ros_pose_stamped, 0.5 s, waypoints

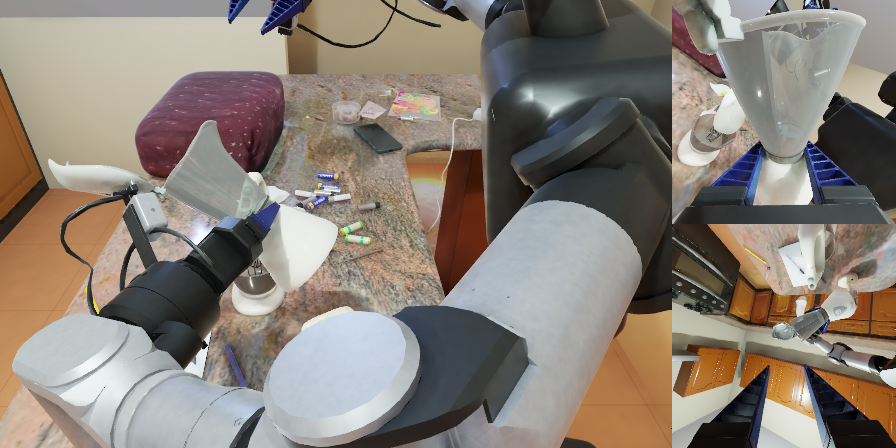R 418 -98 417, 22 84 -50, -97 12 -22, 50. L 341 118 237, -14 -99 -1, -65 8 76, 54. Camera 146 585 588, 17 -79 -59, -98 -21 0
right_pose: {position: {x: 0.4175, y: -0.0978, z: 0.4165}, orientation: {x: -0.613, y: 0.611, z: 0.252, w: 0.434}}
right_gripper: {position: 0.0497}
left_pose: {position: {x: 0.3412, y: 0.1184, z: 0.2374}, orientation: {x: 0.649, y: -0.292, z: 0.198, w: 0.674}}
left_gripper: {position: 0.0537}

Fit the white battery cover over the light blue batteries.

right_pose: {position: {x: 0.4175, y: -0.0979, z: 0.4161}, orientation: {x: -0.613, y: 0.611, z: 0.252, w: 0.434}}
left_pose: {position: {x: 0.3358, y: 0.1088, z: 0.1990}, orientation: {x: 0.539, y: -0.497, z: 0.341, w: 0.588}}
left_gripper: {position: 0.0128}
